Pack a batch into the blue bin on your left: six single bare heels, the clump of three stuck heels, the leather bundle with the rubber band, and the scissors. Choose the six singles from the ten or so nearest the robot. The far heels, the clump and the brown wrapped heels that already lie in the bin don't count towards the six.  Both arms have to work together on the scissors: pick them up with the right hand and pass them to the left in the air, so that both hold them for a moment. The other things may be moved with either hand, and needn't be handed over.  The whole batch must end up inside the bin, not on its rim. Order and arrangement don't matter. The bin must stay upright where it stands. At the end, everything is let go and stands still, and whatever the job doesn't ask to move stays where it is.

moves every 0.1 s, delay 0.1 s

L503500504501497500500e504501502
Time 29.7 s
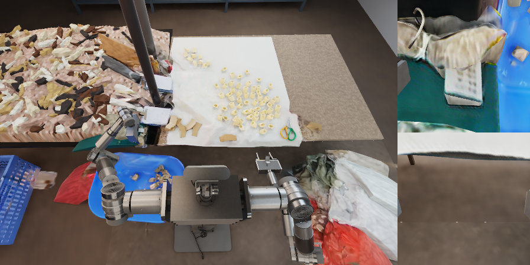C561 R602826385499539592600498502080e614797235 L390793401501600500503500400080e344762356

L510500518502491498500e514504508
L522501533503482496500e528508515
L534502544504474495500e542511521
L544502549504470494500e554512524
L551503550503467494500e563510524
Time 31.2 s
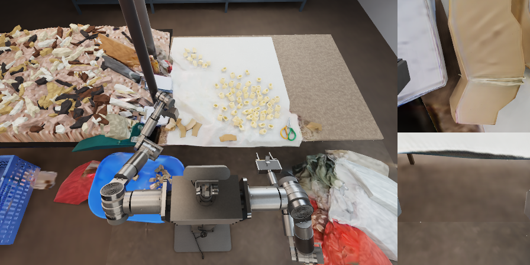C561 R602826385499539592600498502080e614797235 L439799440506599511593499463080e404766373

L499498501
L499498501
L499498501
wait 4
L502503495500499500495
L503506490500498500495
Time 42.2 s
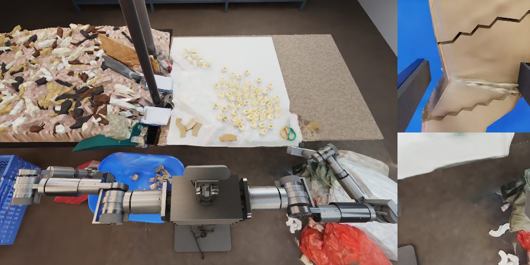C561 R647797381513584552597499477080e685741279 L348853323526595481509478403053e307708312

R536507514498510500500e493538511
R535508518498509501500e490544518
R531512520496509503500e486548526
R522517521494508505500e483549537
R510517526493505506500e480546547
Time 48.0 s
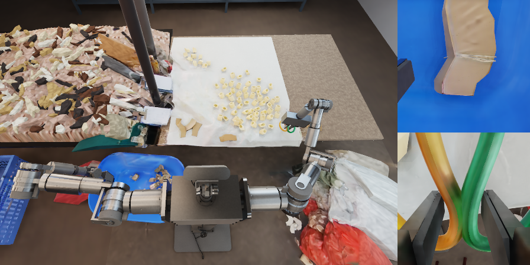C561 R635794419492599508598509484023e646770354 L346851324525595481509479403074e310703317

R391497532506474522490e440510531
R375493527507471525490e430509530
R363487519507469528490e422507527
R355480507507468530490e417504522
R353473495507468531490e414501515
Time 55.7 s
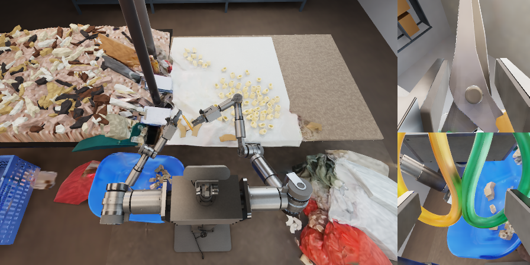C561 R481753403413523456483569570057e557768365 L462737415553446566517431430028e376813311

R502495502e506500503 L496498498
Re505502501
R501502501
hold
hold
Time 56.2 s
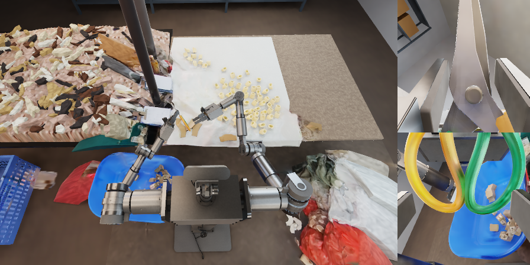C561 R482750404413523456482568571061e558766367 L459735414553446566518431430028e372812310

hold
hold
L502499497502501501490e495498503
L508497488507503506490e483493508
L516499477514505513490e469485515
L523504465520508520490e455475521
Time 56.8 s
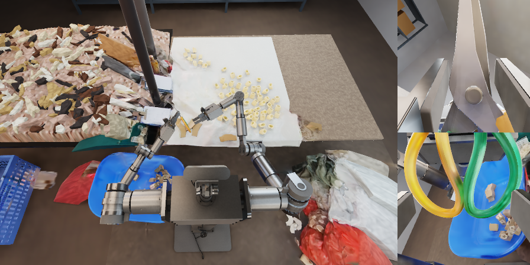C561 R482750404413523456482568571061e558766367 L462735410558446561519437425028e367810312

L526515455524511526490e445465525
L523531446527515530490e438454526
L513551442528518534490e435442524
L498572444526519538490e434432520
L477586449524519541490e438425514
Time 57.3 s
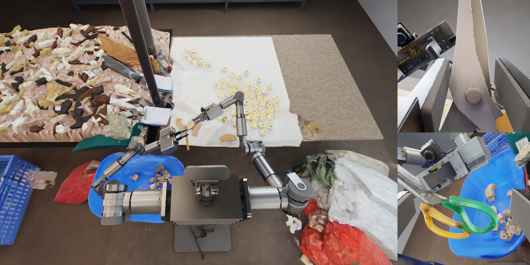C561 R482750404413523456482568571061e558766367 L473751383593467517514488402028e339788323

L454593456520519542490e444421506
L432592465515517542490e452420498
L417583473512514540490e460423492
L411568480508512536490e470431487
L416551485504509530490e478443486
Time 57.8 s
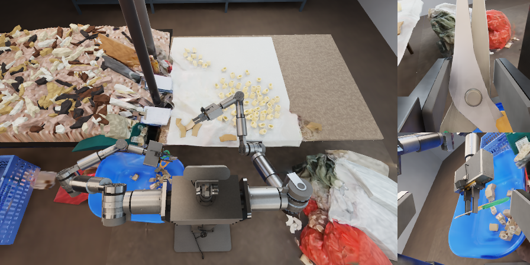C561 R482750404413523456482568571061e558766367 L444796361591538484477514404027e315752324

L432533490503505522490e485457487
L457517495502503513490e492473491
L483506498501501505490e497489496
L497501501
hold
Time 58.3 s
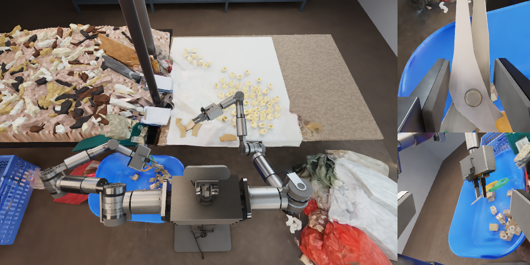C561 R482750404413523456482568571061e558766367 L420808357576562479467509406027e309736320

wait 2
L496505500500500502490e500500499
L487519499500499505490e499500497
L474536497501498510490e497499494
L460551493501498515490e496498491
L449559489501498517490e496498489
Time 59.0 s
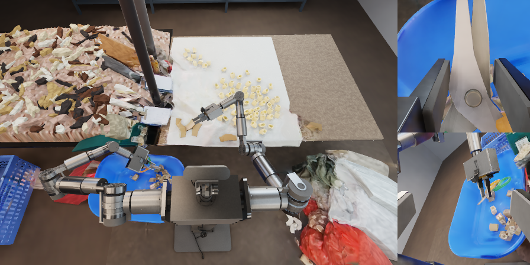C561 R482750404413523456482568571061e558766367 L413818356569570482467508406027e308735318

L442562484501499519490e496497489
L436561478501501520490e496496490
L436555475502503520490e496495490
L438548473501504518490e497494492
L445539473501505515490e497494494
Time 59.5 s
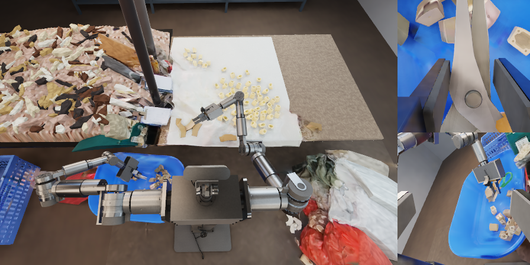C561 R482750404413523456482568571061e558766367 L382848348540590485464500407027e307733313

L453529477501505513490e498494495
L465520480500504510490e499496496
L480512488500503505490e499497498
L492505494e500499499
L497501499
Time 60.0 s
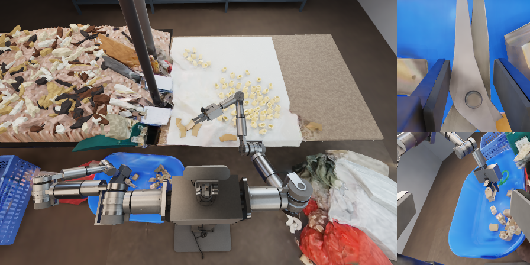C561 R482750404413523456482568571061e558766367 L364860339524596484459495409027e306731311

hold
hold
hold
R501506500500501496500e501501500
R504522501500502488500e503502501
R511542504501505477500e508504502
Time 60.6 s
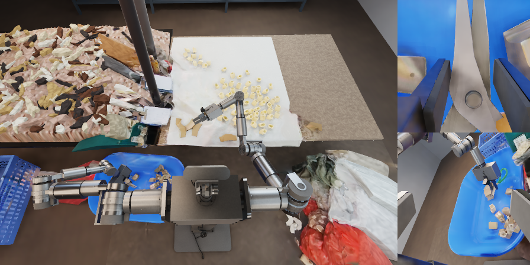C561 R483752404414527457487569571061e559767367 L364860339523596484459495409026e306731311

R521559508501509466500e512505503
R536571513502513458500e515506504
R552574519504517453500e518507504
R568570524506521451500e521507505
R581559527509525451500e524508504
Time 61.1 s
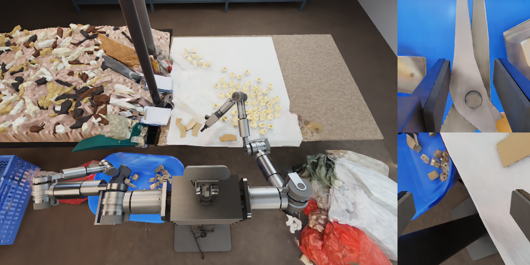C561 R501787411446581477550553568061e566770368 L364860339523596484459495409026e306731311

R589544528512528453500e525508504
R591528526515529457500e525507503
R585513522517527462500e524507502
R575502517518524467500e522505502
R560495512517520474500e519504501
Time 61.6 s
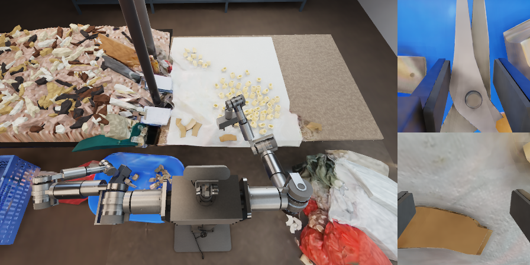C561 R545804425518598512593479531061e577774370 L364860339523596484459495409026e306731311

R544492508514514482500e514503501
R525494504508508490500e509502500
R509498501503503496500e503500500
hold
hold
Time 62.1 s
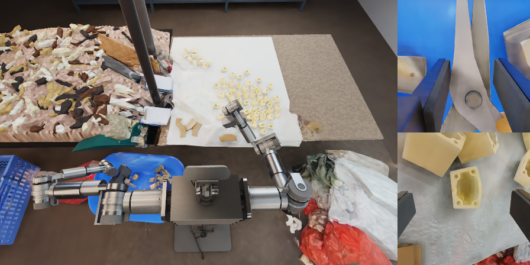C561 R561802428543588522589455508061e582775371 L364860339523596484459495409026e306732311

hold
hold
R503503499500498500484 L501506500
R506507497500497500484 L500512500
R508507497500497500493 L501514499
R508509496500497500500e502516489 L501514499
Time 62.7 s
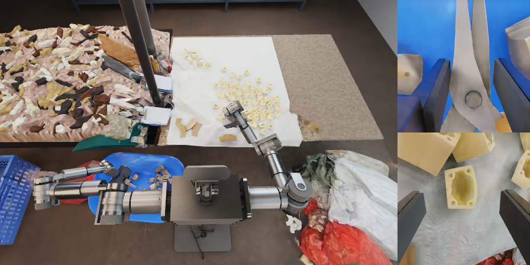C561 R562802428542587523588454510047e584776370 L363863339523596484459494409026e306734311

R507511499e497516488 L501513499e501520491
R504515500 L501512500e501520489
R506514502 L502514496
R505511501 L501510497
R504509501e495508493 L501507499
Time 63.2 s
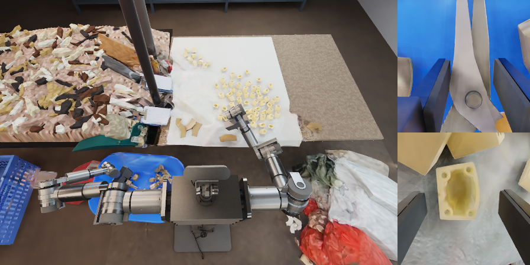C561 R566808428542587525588454512046e585782366 L364869339523596484459495409026e307742308

R504508501e493509492 L500507500
R500506499499500500471 L501505500500500500520
R499502499499500500471 L501502500500500500520
R500500500500500500488 L501500500500500500513
R500500500500499500493
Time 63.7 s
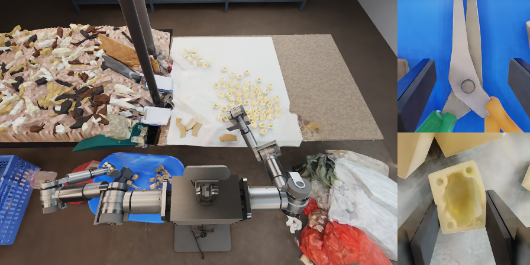C561 R568810428543587524588454511024e584784364 L364871339523596484459495409045e307744308

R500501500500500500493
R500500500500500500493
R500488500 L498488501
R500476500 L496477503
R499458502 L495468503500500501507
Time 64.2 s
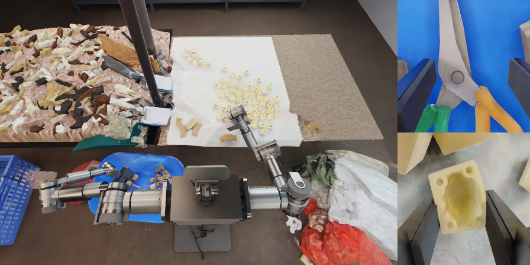C561 R568808428543587524588454512024e584783365 L364869339523596483459494409045e307741308

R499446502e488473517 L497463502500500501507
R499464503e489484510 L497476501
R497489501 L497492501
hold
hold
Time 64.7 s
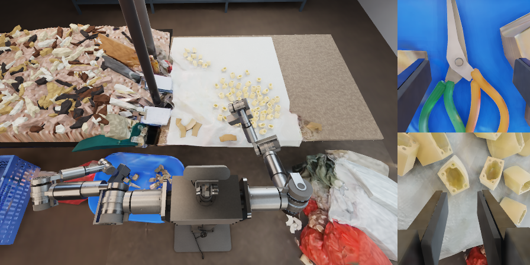C561 R568792429542587525588454512018e581775370 L363858340523596483458494409052e306730309

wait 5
L500501500
hold
hold
hold
hold
R502505501497494499527
R503511502494488497527
R504509502496492498510
R504509502496492498500e496508494
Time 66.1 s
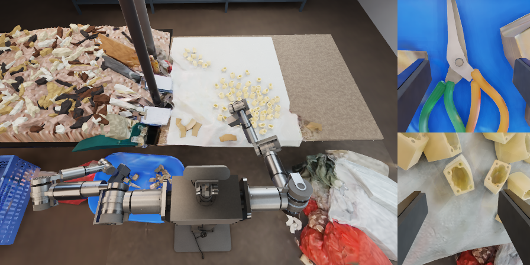C561 R567794429542588525585453523045e582776369 L363858340523596483458494409052e306731309

R504512502494488497500e496509493
R501510500495492499500
R503509501495492499500
R504512502494488497500
R504508502496493498500e496507494
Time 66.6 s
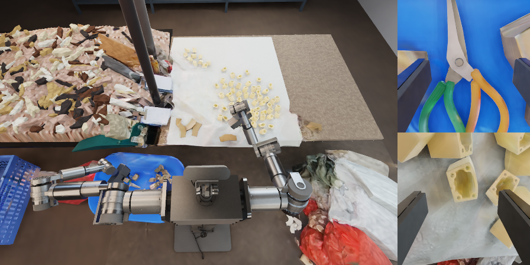C561 R569799430541588524577453543045e583779368 L363858340523596483458494409052e306731309

R504509501496492498500e494507493
R502513501493488498500
R502510501495492498500
R501503500
Re496502498
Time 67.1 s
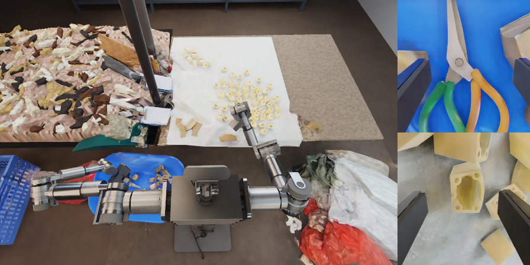C561 R570804431541588523567454558045e583782366 L363858340523596483458494409052e306731309

R503505502e496505495
R504511503
R505514502
R505511501
R504508501
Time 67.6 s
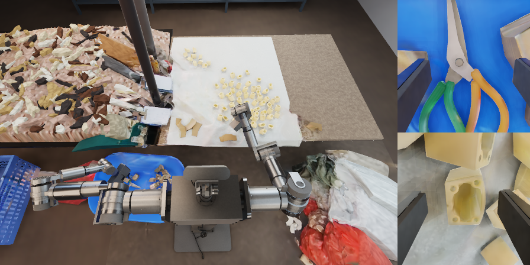C561 R572808432541588523567454558045e583784364 L363858340523596483458494409052e306731309

R504508502e494506493
R502505501500500500472e493505494
R500503498500501501472
R500500499500500500488
R500500500500500500492
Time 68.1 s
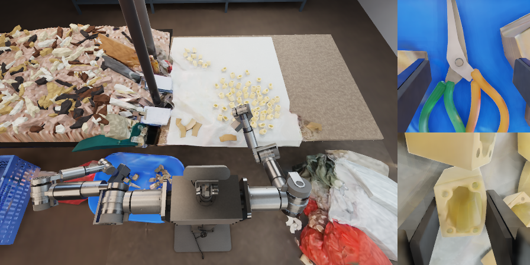C561 R574810433541588523567454557025e582786362 L363858340523596483458494409052e306731309

R500500500500500500493
R500500500500500500493
R500488500
R500476500
R500458502
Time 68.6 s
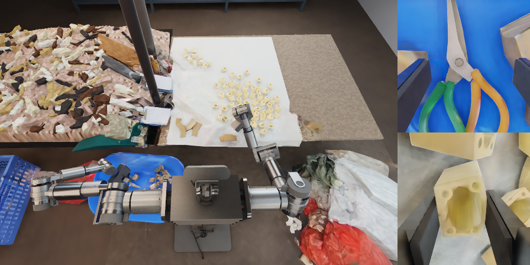C561 R574808432541588522567454558025e582785363 L363858340523596483458494409052e306731309

R500446502
R499463503e491481512
R499487503e492495502
R498500500
hold
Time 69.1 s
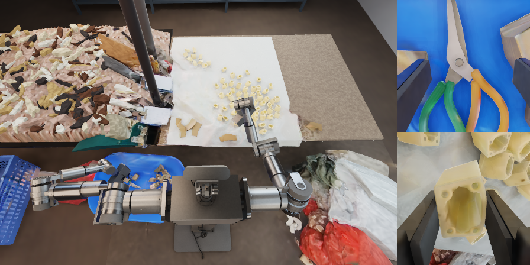C561 R574792432541588523568453557025e579776369 L363858340523596483458494409052e306731309

hold
R493499502502499501490e498500500
R474496505506497505490e492500499
R448490508511495510490e484500497
R424483508515492515490e477499496
R405476502517490519490e473499494
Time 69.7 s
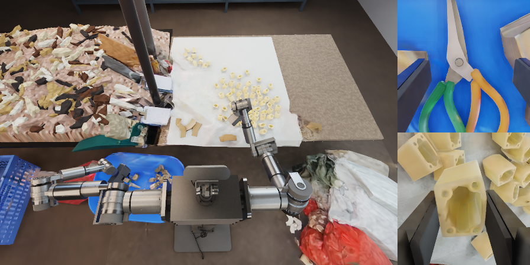C561 R559789435530589535570455555025e575776368 L363858340523596483458494409052e306731309

R392470491517489523490e470499493
R386464479515488525490e469498491
R388460467512487526490e469498490
R398460458509487525490e472498490
R416464455505488522490e477498491
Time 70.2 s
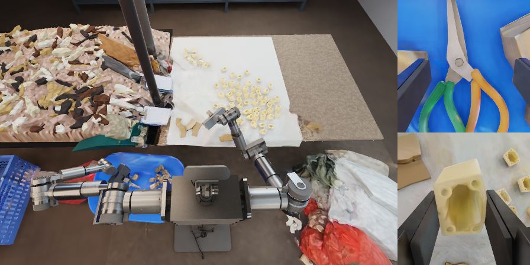C561 R504772425481579559576474560025e561776364 L363858340523596483458494409052e306731309

R438471460503490517490e482498492
R464482474501494510490e489499495
R486493489500498504490e495500498
R497499498
hold
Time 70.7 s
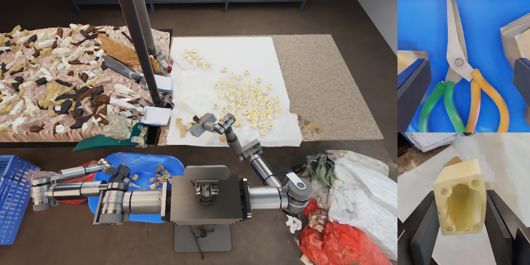C561 R482762411458571557573488568025e554775361 L363858340523596483458494409052e306731309

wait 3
L505500501501500498500e500500500
L520500505502501493500e500506500
L540499509503502488500e501517499
L561496517506501483500e503527499
L578491523508501477500e505534499
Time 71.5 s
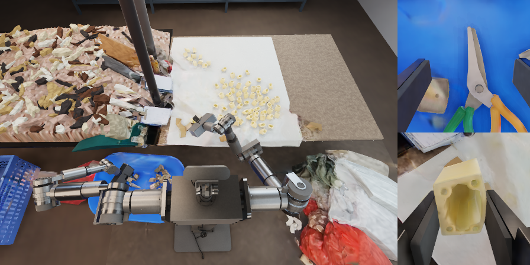C561 R481762411458570557573488568025e554775361 L374858342534593487457503410052e306736309

L591482528510502473500e508541500
L599471535513501471500e512546501
L602458540515500469500e516549503
L601446544517499468500e520552504
L596434548518496468500e525553506
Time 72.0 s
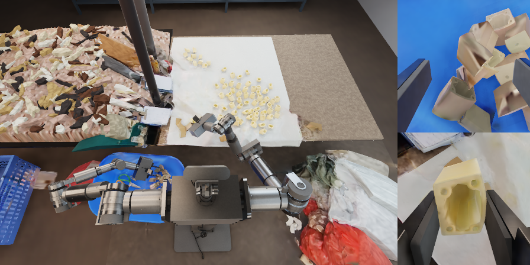C561 R481762411458570557573488568025e554775361 L422843360575565505467544416052e312757309

L588425549518494468500e529552508
L577419548518493470500e533550509
L564416547517491472500e536547510
L552415543515490474500e538543511
L541420539512489477500e539538512
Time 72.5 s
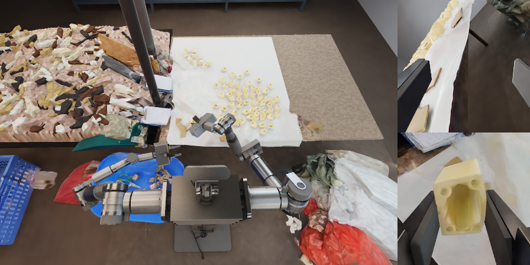C561 R481762411458570557573488568025e554775361 L461804386594513531510577437052e327781314

L532426535510489480500e538533512
L523435529508490483500e536528511
L517445524507491485500e533522510
L512457519505493488500e528517508
L507469514502495492500e520511507
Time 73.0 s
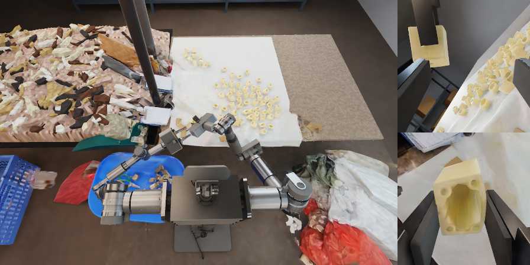C561 R481762411458570557573488568025e554775361 L474771402585478547545578456052e344796319

L504482508501497496500e511506504
L502493502e505503501
L501498500
hold
hold
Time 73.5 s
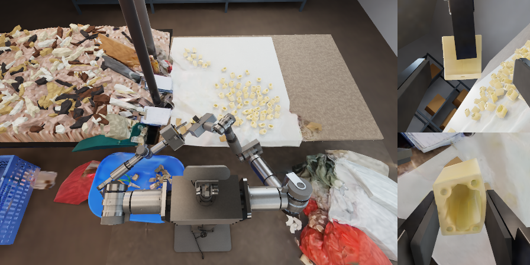C561 R481762411458570557573488568025e554775361 L475765406582473550550576459052e349798321

hold
L504498503500500500505
L508496507500500500505
L510494509
L511494509
L511493509
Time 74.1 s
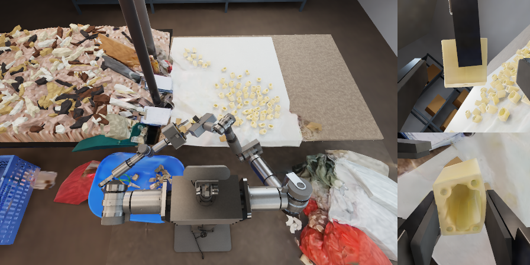C561 R481762411458570557573488568025e554775361 L478763409582473550550576459056e350798325

L510493509
L507496506
L503498502500500500470
L500500501500500500470
L500500500500500500487
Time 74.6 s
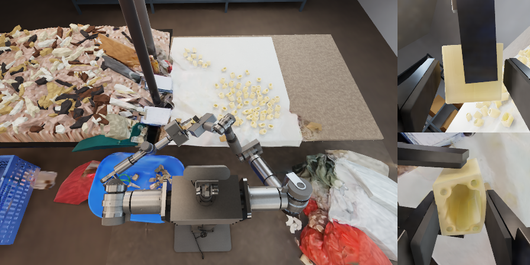C561 R481762411458570557573488568025e554775361 L481761412582473550550576459037e352796330

L500500500500500500494
L500500500500500500494
L500500500500500500494
R500500500500500500516 L500500500500500500504
R500500500500500500516
R500500500500500500506
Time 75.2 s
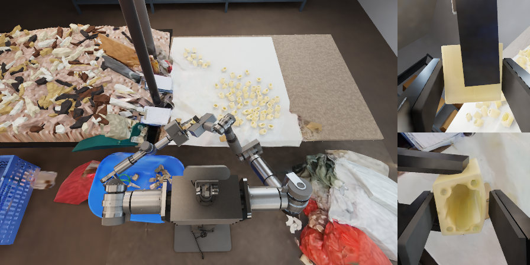C561 R481762411458570557573488567036e554775361 L481761412582473550550576459033e352796330

hold
hold
hold
R501484498500500500521 L497491504
R502468496500500500521 L494482508
R502450495501500500506 L491474512
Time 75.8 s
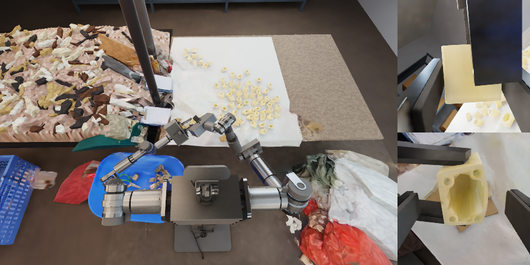C561 R482759410459571557573488567058e553773361 L480759413582473550551576458033e352794332

R503442494 L490469514
R501461497 L493480509
R495487495 L498493503
R498499499
hold
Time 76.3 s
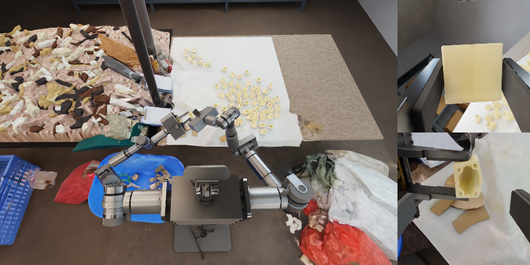C561 R482741408458570558572487568061e544761363 L477750417582472550551576459033e346785339

hold
L500503498501501501500e499500498
L499512492504503505500e494499495
L498525483509504511500e486495491
L495541474512506517500e479492487
L491558466514510522500e473488484
